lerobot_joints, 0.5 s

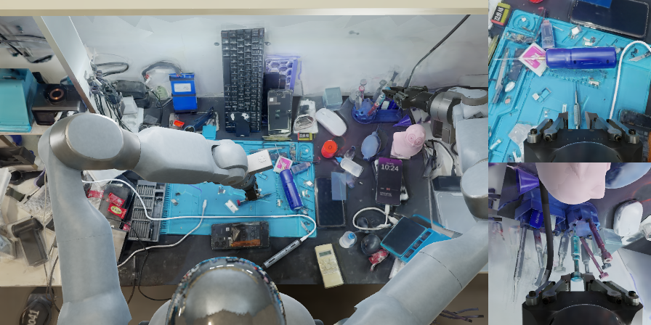R joints 40 42 -123 46 -66 -1 45, 700 -451 148, 64 44 -63, -49 87 11, 18. L joints -46 -80 105 -97 -104 31 -1, 420 -69 47, 7 -27 -96, -97 -25 0, 26. Camera 14 -15 1269, 38 -1 -93, -1 -100 1
{"right_j1.pos": 39.9, "right_j2.pos": 41.8, "right_j3.pos": -123.5, "right_j4.pos": 46.3, "right_j5.pos": -65.9, "right_j6.pos": -0.8, "right_j7.pos": 45.5, "right_grip.pos": 18, "left_j1.pos": -45.8, "left_j2.pos": -79.9, "left_j3.pos": 105.1, "left_j4.pos": -96.7, "left_j5.pos": -104.4, "left_j6.pos": 31.3, "left_j7.pos": -0.8, "left_grip.pos": 25}

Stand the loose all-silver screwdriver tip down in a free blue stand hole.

{"right_j1.pos": 38.0, "right_j2.pos": 42.8, "right_j3.pos": -122.8, "right_j4.pos": 44.6, "right_j5.pos": -65.0, "right_j6.pos": -1.1, "right_j7.pos": 45.7, "right_grip.pos": 4, "left_j1.pos": -46.4, "left_j2.pos": -81.5, "left_j3.pos": 106.9, "left_j4.pos": -96.5, "left_j5.pos": -106.8, "left_j6.pos": 29.3, "left_j7.pos": -1.5, "left_grip.pos": 26}
